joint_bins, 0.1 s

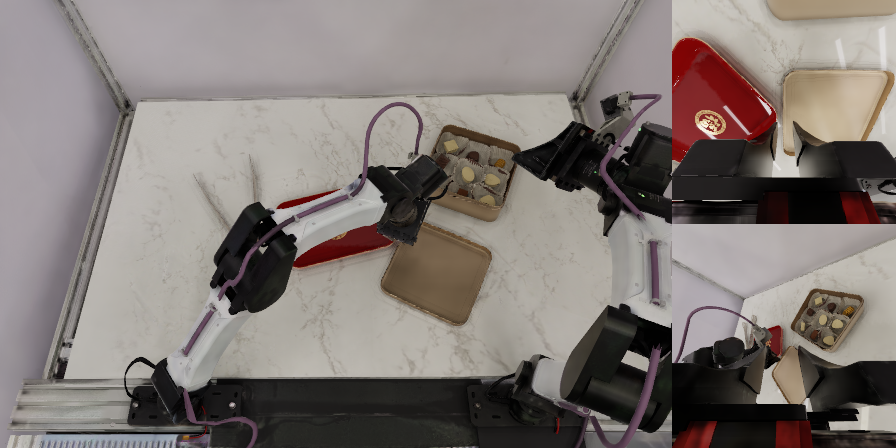R joints -24 74 59 -14 -51 18, 362 -307 256, 81 50 -31, 22 -75 -63, 50. L joints -52 133 113 -47 -9 -25, 323 -100 53, 35 -22 -91, -44 -90 4, 24. Camera -169 7 955, 50 3 -86, 0 -100 -3

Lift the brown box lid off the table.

126 127 127 130 123 128 146 128 128 129 127 128 128 69
